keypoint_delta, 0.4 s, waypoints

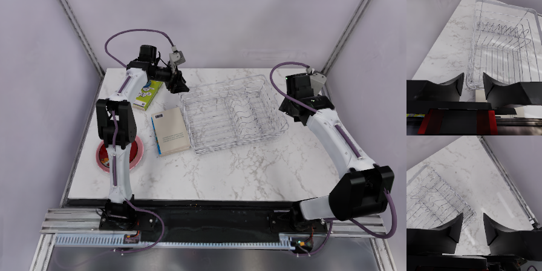R 325 717 526, 39 66 64, 84 3 -53, 49. L -88 771 703, 87 44 24, 30 -9 -95, 49. Camera 928, -1 86 51, 100 2 0

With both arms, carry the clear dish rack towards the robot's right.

R501489496496506497505502494 L496467493506484493510477504
